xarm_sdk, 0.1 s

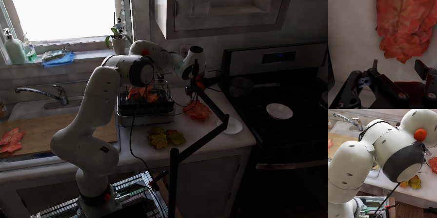R 362 -700 105, 16 -21 -96, 8 98 -20, 75. Camera -635 10 936, 71 -35 -61, -44 -90 1
arm.set_servo_cartesian([361.7, -700.1, 105.1, -168.4, 10.1, 177.3])
arm.set_gripper_position(730)

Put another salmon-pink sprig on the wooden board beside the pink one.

arm.set_servo_cartesian([370.7, -701.9, 99.0, -170.6, 9.9, 177.0])
arm.set_gripper_position(729)
